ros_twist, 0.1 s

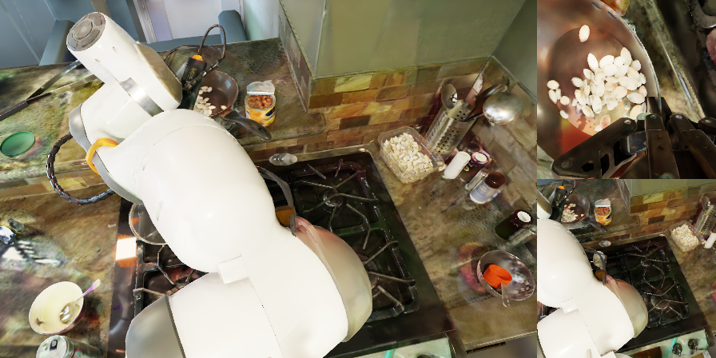R 768 152 258, 37 -24 -90, -80 41 -44, 4. Camera 155 50 814, 58 -10 -81, -18 -98 0

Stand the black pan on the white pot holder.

twist: {linear: {x: 0.006, y: 0.002, z: -0.068}, angular: {x: -0.01, y: 0.03, z: 0.00}}
gripper: {position: 0.000}
